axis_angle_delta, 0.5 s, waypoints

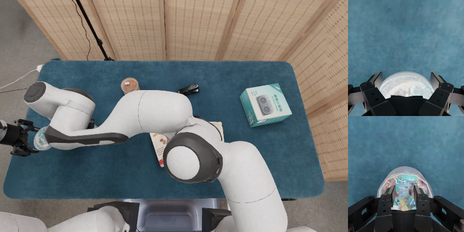R 372 400 68, -1 -1 -100, 14 -99 1, 32. L 304 587 73, 7 -25 -97, 96 26 1, 79. Camera 146 3 855, 37 2 -93, 7 -100 1

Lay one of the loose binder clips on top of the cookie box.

right position: 0.2 0.2 -0.4; rotation: 0.83 -0.34 -0.45 0.9
left position: 0.0 0.0 0.0; rotation: -0.88 -0.27 0.38 0.2; gripper: 7.1
